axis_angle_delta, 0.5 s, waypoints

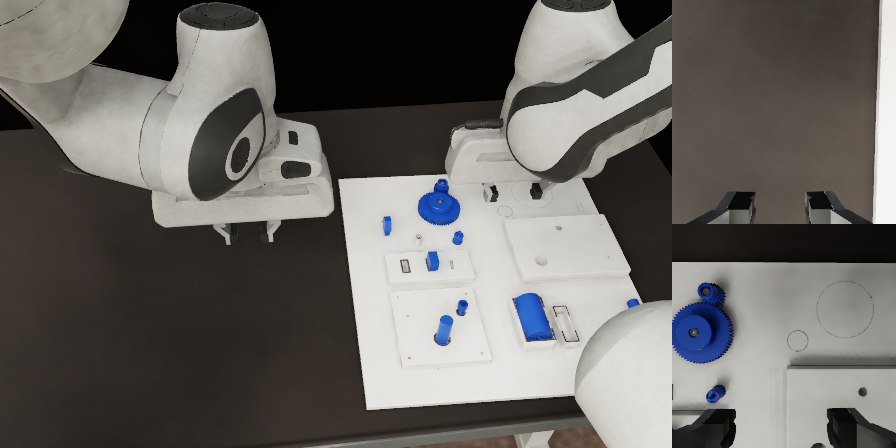R 482 -313 91, 0 0 -100, -5 -100 0, 51. L 420 46 126, -2 -1 -100, -4 -100 1, 27. Camera -98 27 708, 66 -11 -74, -14 -99 2

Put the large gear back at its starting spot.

right position: 4.2 6.1 -2.8; rotation: 0.76 0.41 -0.50 0.4; gripper: 5.2
left position: -1.1 1.0 0.3; rotation: 0.37 -0.66 -0.65 1.5; gripper: 2.8
